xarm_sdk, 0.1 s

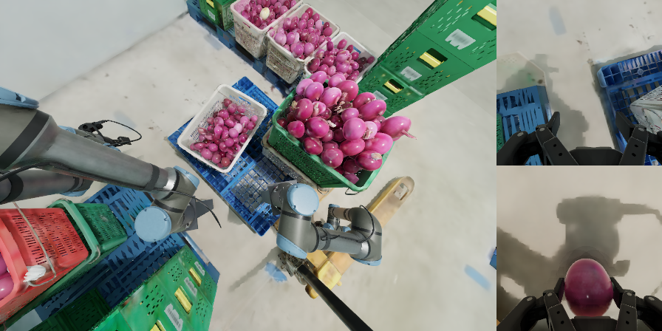R -370 -704 29, -9 25 -97, -94 -35 0, 72. L 417 587 580, 24 9 -97, 35 -94 0, 88. Camera 56 -33 1381, 19 -9 -98, -15 -99 7
right.set_servo_cartesian([-370.1, -703.7, 28.6, 180.0, 15.2, -69.7])
right.set_gripper_position(700)
left.set_servo_cartesian([417.5, 586.7, 579.6, 180.0, -14.9, 20.5])
left.set_gripper_position(850)

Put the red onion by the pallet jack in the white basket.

right.set_servo_cartesian([-370.0, -705.0, 31.7, 179.9, 15.1, -69.8])
right.set_gripper_position(301)
left.set_servo_cartesian([417.4, 586.8, 579.9, 180.0, -14.9, 20.4])
